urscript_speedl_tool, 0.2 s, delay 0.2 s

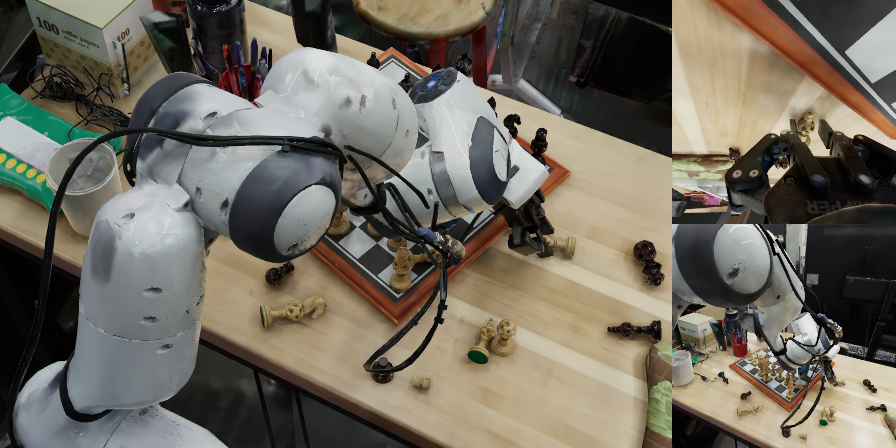R 282 1138 800, 53 85 -8, 15 0 99, 35. Camera 1156, -1 81 59, 100 1 0

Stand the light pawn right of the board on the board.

speedl(in_tool([0.000, 0.000, 0.000, 0.00, 0.00, 0.00]), a=5)
rq_move(255)
